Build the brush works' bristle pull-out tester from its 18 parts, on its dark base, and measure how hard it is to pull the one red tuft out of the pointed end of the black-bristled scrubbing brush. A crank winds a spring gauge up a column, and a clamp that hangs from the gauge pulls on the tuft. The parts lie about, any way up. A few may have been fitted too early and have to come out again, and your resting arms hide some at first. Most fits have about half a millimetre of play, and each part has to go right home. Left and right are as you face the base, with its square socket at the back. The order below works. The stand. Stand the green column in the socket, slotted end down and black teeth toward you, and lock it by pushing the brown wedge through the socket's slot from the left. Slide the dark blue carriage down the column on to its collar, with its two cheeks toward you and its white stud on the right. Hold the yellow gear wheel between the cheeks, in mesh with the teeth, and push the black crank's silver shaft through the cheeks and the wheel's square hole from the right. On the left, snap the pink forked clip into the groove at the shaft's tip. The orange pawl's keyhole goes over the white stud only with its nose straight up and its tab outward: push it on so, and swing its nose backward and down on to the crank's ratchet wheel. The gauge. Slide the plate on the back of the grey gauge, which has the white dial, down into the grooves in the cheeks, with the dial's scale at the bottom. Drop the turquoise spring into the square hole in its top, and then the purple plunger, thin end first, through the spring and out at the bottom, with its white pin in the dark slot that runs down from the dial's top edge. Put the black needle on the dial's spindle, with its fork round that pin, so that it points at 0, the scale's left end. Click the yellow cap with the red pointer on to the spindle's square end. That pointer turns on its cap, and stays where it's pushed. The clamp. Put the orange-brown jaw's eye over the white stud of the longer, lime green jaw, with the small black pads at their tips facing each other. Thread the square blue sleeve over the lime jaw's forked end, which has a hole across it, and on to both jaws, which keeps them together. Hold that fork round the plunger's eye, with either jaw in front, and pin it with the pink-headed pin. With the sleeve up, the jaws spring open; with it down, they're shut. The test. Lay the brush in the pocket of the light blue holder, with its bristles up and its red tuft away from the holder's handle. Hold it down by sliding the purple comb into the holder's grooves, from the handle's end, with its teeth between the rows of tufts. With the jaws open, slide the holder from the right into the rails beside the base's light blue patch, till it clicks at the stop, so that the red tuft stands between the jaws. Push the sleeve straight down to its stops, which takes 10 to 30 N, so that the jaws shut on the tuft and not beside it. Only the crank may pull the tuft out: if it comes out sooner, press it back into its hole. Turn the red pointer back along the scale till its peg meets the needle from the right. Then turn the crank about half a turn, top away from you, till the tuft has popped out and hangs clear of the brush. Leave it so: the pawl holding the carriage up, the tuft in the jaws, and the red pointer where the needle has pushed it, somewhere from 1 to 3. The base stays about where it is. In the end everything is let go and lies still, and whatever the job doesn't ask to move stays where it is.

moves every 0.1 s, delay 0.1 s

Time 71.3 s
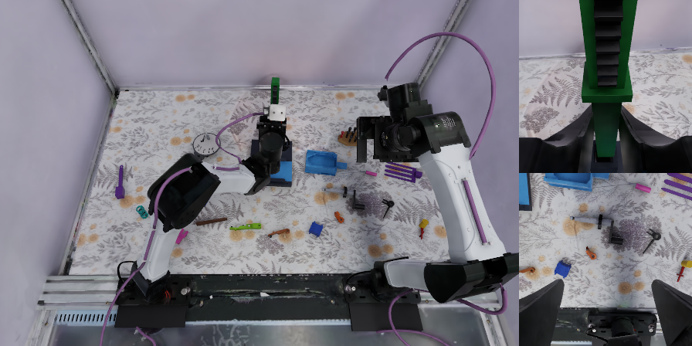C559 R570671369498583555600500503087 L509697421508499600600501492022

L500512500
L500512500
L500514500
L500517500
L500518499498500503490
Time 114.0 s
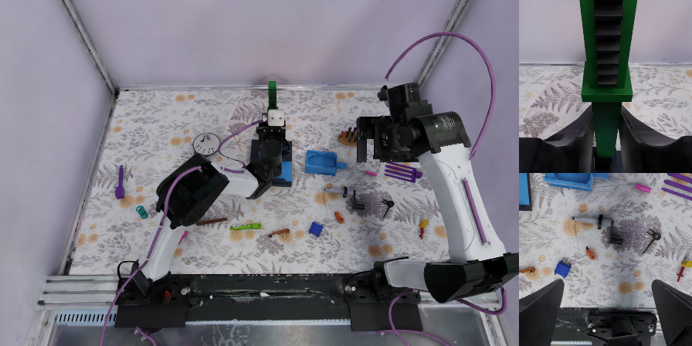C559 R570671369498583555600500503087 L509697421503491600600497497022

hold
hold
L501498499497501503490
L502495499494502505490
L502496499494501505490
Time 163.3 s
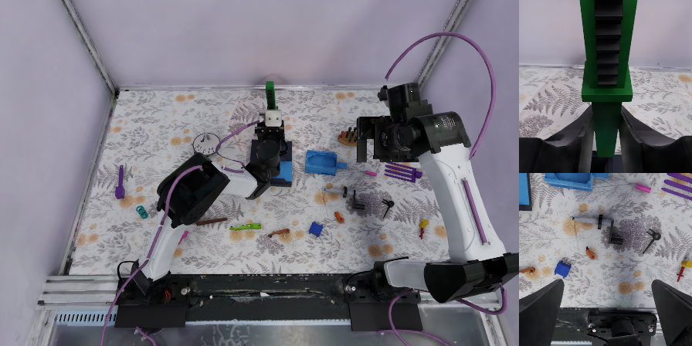C559 R570671369498583555600500503087 L509697422505489599600494494022

L501490496494500504490
L502493497496500502490
L502494498
L503495498
L503495498
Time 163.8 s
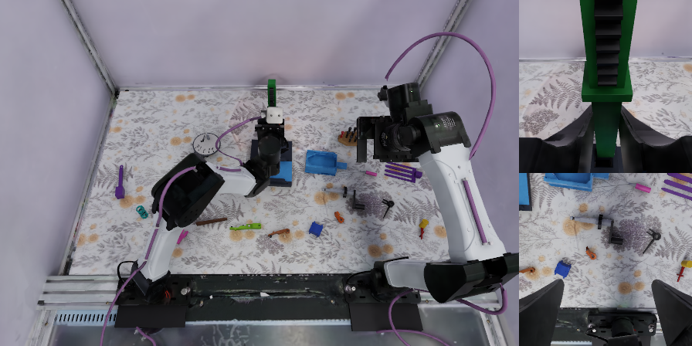C559 R570671369498583555600500503087 L508697421505495600600497495022

L502495498
L502495498
L503495498
L503495498
L503495498
L502495498
L502495498
L501496499
L501496499
L501496500
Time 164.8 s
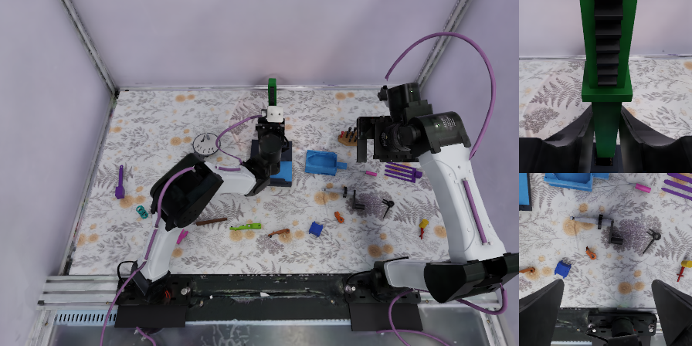C559 R570671369498583555600500503087 L508697421505497600600498495022

L500496500
L500496500
L500496500
L500496500
L500496500
L500496500
L500496500
L500496500
L500496500
L500496500
L500496500
L500496500
L500496500
L500496500
L500497500
L500497500
L500498500
hold
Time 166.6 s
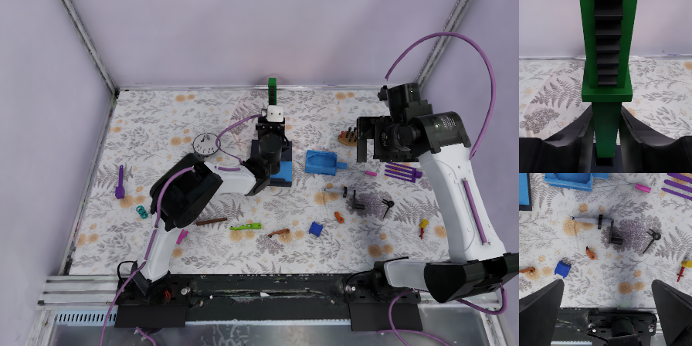C559 R570671369498583555600500503087 L508697421505497600600498495022

hold
L502496499500502502490
L504494497499505504490
L504495497499504504490
L503498498499503504490
L502505499498502503490
L502511499497502504490
L502511499497502503490
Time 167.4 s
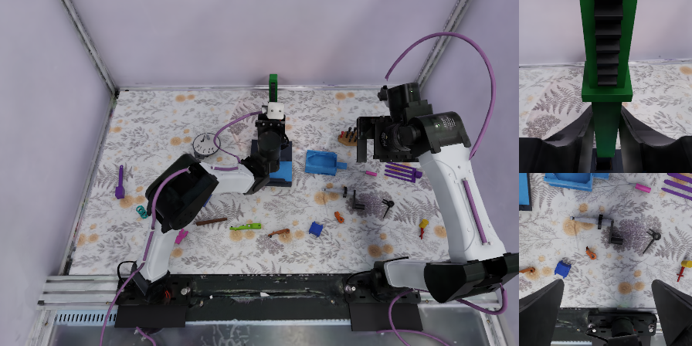C559 R570671369498583555600500503087 L509692421507495600600499493022

L502510499498502503490
L501509500498501502490
L501508500
L500507500
L500506500
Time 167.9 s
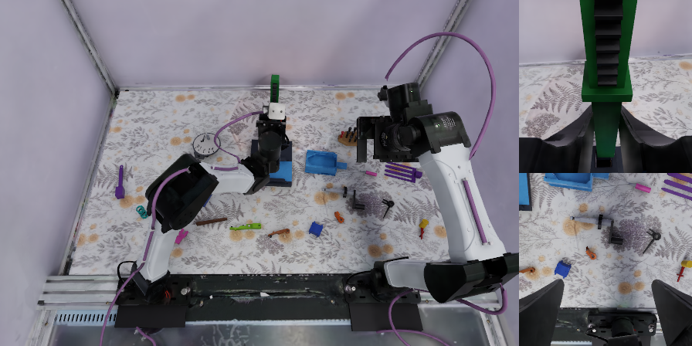C559 R570671369498583555600500503087 L509693421509497600600501491022

L500505500
L500505500
L500505500
L500505500
L500504500
L500504500
L500504500
L500504500
L500504500
L500504500
L500504500
L500504500
L500504500
L500503500
L500502500
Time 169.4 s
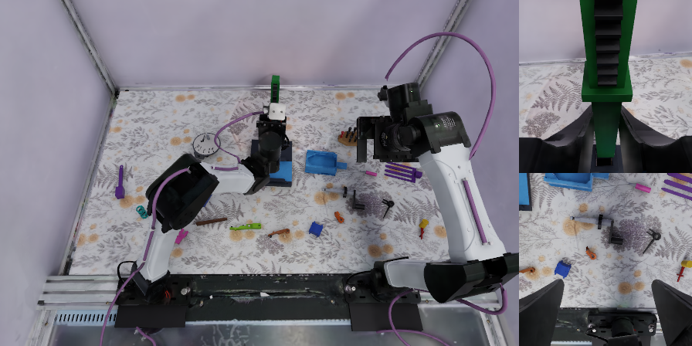C559 R570671369498583555600500503087 L509694421509497600600501491022

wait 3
L500502500
L500505499
L501507499
L501505499
hold
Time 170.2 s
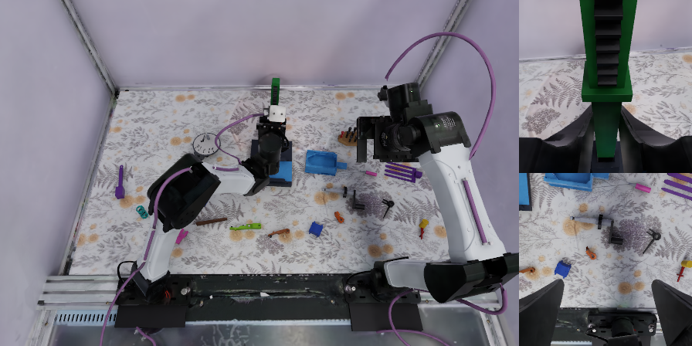C559 R570671369498583555600500503087 L509697420509498600600502491022

L500498500
L500498500
L500498500
L500498501
hold
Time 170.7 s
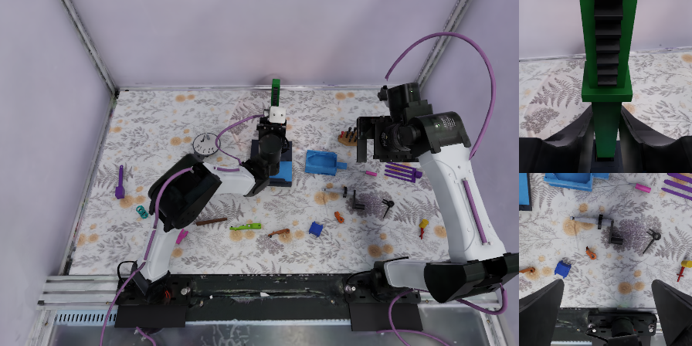C559 R570671369498583555600500503087 L509697420509498600600502491022

hold
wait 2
L499495500499499501490
L499491500498497502490
L499491500498497502490
L499491500498497502490
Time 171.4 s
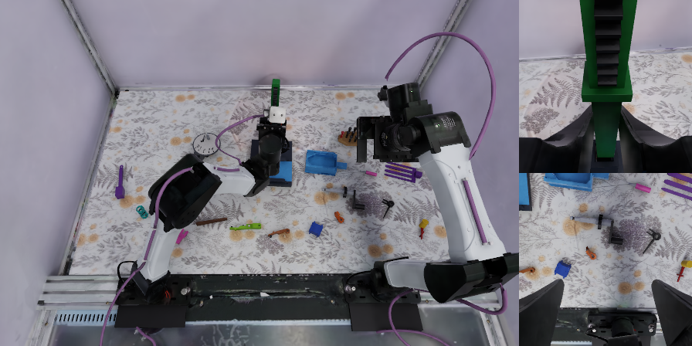C559 R570671369498583555600500503087 L509697420509498600600502491022

L499492500
L499493501
L500495501
L500496501
L500496501
L500496501
L500496501
L500496501
L500496501
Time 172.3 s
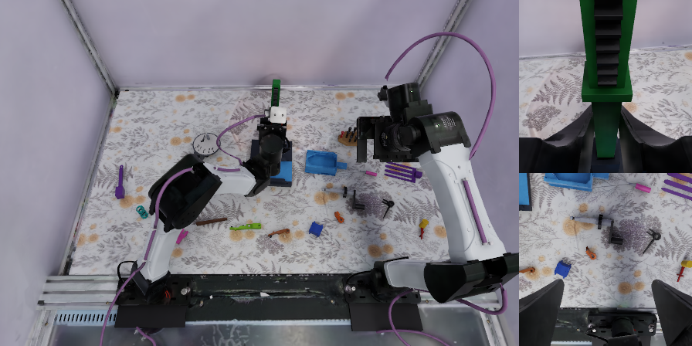C559 R570671369498583555600500503087 L509698420508499600600503492022

L500495501
L500495500
L500496500
L500496500
L500495500
